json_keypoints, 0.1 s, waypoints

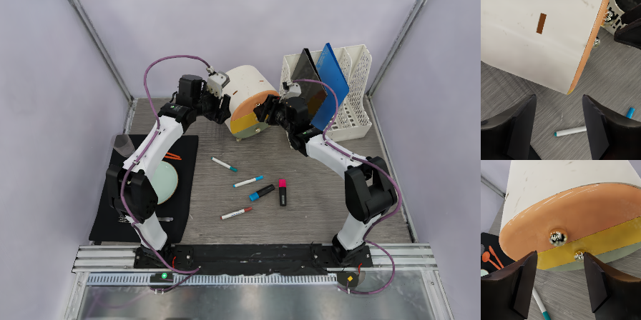R 477 -51 218, 85 46 -23, 31 -82 -48, 54. L 460 92 245, 64 -57 -52, -65 -76 1, 53. Camera -160 8 963, 50 3 -87, 0 -100 -3
{"right": {"points": [374.0, -106.7, 246.7, 464.9, -20.6, 236.4, 488.1, -81.4, 200.5]}, "left": {"points": [382.3, 160.2, 306.9, 435.9, 64.9, 245.5, 483.4, 119.8, 244.5]}}

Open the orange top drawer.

{"right": {"points": [393.8, -96.5, 239.2, 483.3, -9.0, 227.1, 507.1, -70.9, 190.9]}, "left": {"points": [368.6, 155.5, 284.8, 418.5, 60.8, 219.2, 468.4, 115.9, 219.7]}}
